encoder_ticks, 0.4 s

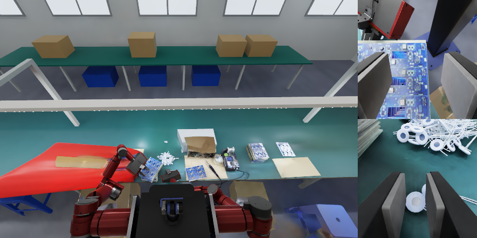R joints 140 -114 -33 41 6 -48 -74, 440 57 29, 74 28 -61, 35 -94 0, 17. L joints -121 -84 119 -97 -64 111 66, 367 223 196, -31 -54 -78, -87 49 1, 43. Camera -126 -19 1318, 69 -2 -73, -3 -100 1
3646,746,1671,2517,2119,1501,1201,17,668,1088,3399,947,1325,3307,2797,43

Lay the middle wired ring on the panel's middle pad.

3662,755,1693,2558,2124,1474,1184,15,668,1088,3399,947,1325,3307,2797,43
